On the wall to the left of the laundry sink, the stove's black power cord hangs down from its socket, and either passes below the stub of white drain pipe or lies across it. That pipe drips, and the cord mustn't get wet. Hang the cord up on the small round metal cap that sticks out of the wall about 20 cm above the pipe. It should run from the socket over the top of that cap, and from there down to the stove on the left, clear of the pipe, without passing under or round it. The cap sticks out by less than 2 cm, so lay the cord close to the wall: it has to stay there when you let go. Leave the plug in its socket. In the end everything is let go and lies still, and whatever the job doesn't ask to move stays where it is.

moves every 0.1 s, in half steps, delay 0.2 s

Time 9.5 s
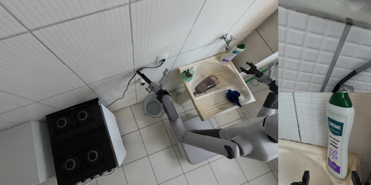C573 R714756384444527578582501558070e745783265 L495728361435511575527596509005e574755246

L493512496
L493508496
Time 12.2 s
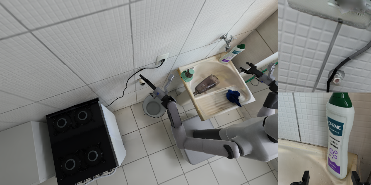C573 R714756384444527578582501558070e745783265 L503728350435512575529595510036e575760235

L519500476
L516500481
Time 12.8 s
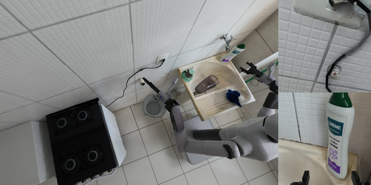C573 R714756384444527578582501558070e745783265 L508727344435512575529595510036e576761229

L507500488
L508502491
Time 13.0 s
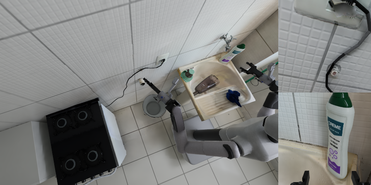C573 R714756384444527578582501558070e745783265 L509727343435512575529595510036e576762228

L504502493
L500502496
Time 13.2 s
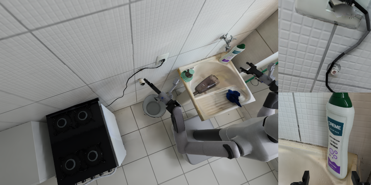C573 R714756384444527578582501558070e745783265 L510727342435512575529595510036e576762227

hold
hold
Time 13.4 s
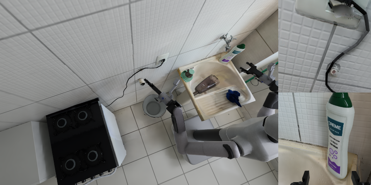C573 R714756384444527578582501558070e745783265 L510727342435512575529595510036e576762227

hold
hold
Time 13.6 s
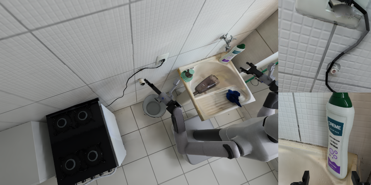C573 R714756384444527578582501558070e745783265 L510727342435512575529595510036e576762227

hold
hold
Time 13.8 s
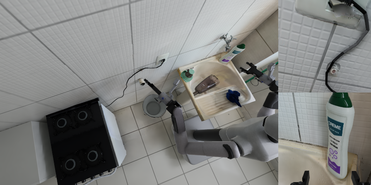C573 R714756384444527578582501558070e745783265 L510727342435512575529595510036e576762227

hold
hold
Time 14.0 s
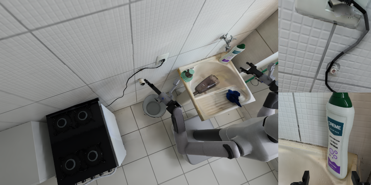C573 R714756384444527578582501558070e745783265 L510727342435512575529595510036e576762227

hold
hold
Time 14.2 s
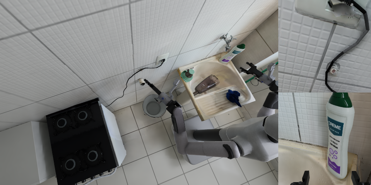C573 R714756384444527578582501558070e745783265 L510727342435512575529595510036e576762227

hold
hold
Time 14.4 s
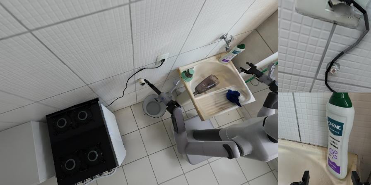C573 R714756384444527578582501558070e745783265 L510727342435512575529595510036e576762227

hold
hold
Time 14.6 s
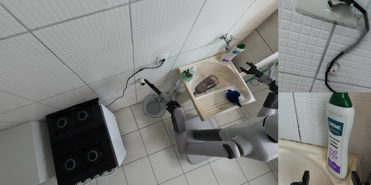C573 R714756384444527578582501558070e745783265 L510727342435512575529595510036e576762227

done
